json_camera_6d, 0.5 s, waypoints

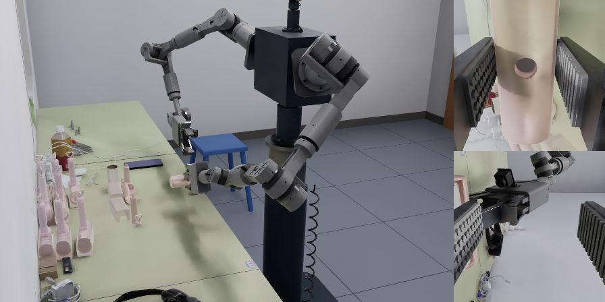R -130 -27 1904, 32 33 -89, 0 -94 -35, 59. L -131 100 1816, -30 10 95, 14 99 -6, 35. Base. Camera 846, 0 -94 -34
{"right": {"position": [-0.130, -0.027, 1.904], "rotation": [0.948, -0.111, 0.298, 0.001, -0.936, -0.351], "gripper": 0.059}, "left": {"position": [-0.131, 0.100, 1.816], "rotation": [0.943, -0.111, 0.313, 0.135, 0.989, -0.057], "gripper": 0.035}, "base": [0.000, 0.000, 0.000]}

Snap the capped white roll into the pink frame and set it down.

{"right": {"position": [-0.130, -0.027, 1.904], "rotation": [0.948, -0.111, 0.298, 0.001, -0.936, -0.351], "gripper": 0.060}, "left": {"position": [-0.162, 0.140, 1.824], "rotation": [0.944, -0.106, 0.313, 0.191, 0.947, -0.257], "gripper": 0.024}, "base": [0.000, 0.000, 0.000]}
